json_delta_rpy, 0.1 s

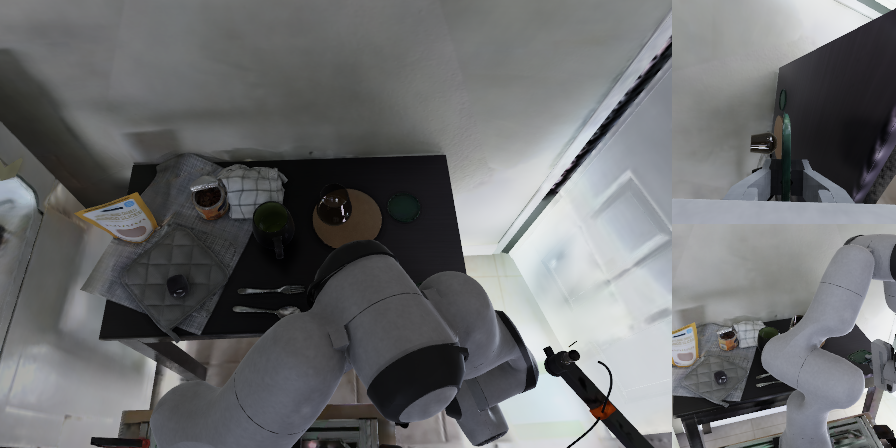R 296 -357 80, 90 31 -29, -26 -14 -95, 6. Camera 1 -162 1105, 46 0 -89, 0 -100 0

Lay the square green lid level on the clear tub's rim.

{"arm": {"position": {"x": 9.8, "y": 20.1, "z": 8.1}, "rotation": {"roll": -1.4, "pitch": 3.4, "yaw": 1.7}, "grip": 0.01}}
